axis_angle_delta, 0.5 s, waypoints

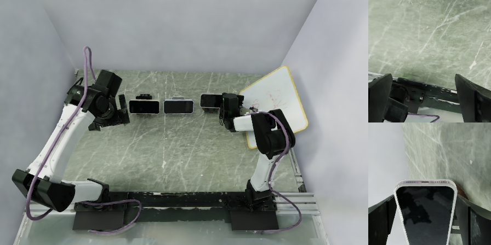R 479 -235 73, 82 -28 -49, -51 1 -86, 76. L 225 250 253, 42 12 -90, 26 -96 0, 87. Camera -199 26 965, 52 -5 -85, -1 -100 5

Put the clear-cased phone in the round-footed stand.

right position: -1.5 0.2 -2.2; rotation: -0.07 0.96 0.28 5.3; gripper: 8.7
left position: 0.0 0.0 0.0; rotation: 0.64 0.57 -0.51 0.1; gripper: 8.7
